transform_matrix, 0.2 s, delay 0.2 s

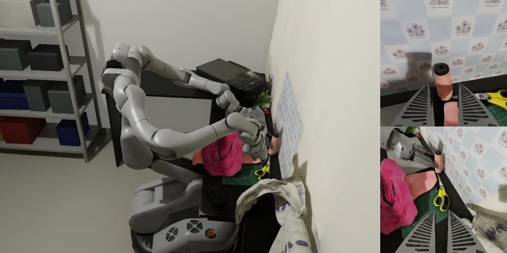R 355 -258 175, 29 47 -84, 85 -53 0, 27. L 469 12 85, 72 -23 -65, -30 -95 0, 64. Base. Camera 6 -1528 1236, 2 83 -56, 100 -2 0
right matrix: 0.441 0.849 0.290 0.355 0.710 -0.528 0.466 -0.258 0.549 0.001 -0.836 0.175; gripper: 0.027
left matrix: 0.622 -0.300 0.723 0.469 -0.192 -0.954 -0.230 0.012 0.759 0.004 -0.651 0.085; gripper: 0.064
base: 0.000 0.000 0.000

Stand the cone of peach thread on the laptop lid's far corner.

right matrix: 0.441 0.849 0.291 0.355 0.710 -0.528 0.465 -0.258 0.549 0.001 -0.836 0.175
left matrix: 0.621 -0.301 0.724 0.479 -0.194 -0.954 -0.231 0.009 0.760 0.003 -0.650 0.074
